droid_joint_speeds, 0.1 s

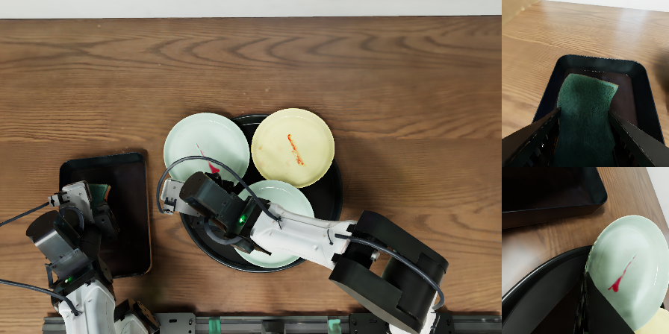R joints 59 113 64 0 10 -25, 272 155 54, 47 47 -75, 88 -25 40, 3. L joints 35 55 11 3 15 14, 237 369 67, 73 22 -64, 27 -96 -2, 54. Camera 29 38 894, 34 1 -94, 0 -100 -1

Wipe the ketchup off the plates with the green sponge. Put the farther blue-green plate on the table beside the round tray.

[-0.16, -0.40, 0.18, -0.70, -0.24, -0.36, 1.00, -0.21, -0.22, 0.71, -1.10, -0.01, -0.06, 0.86]
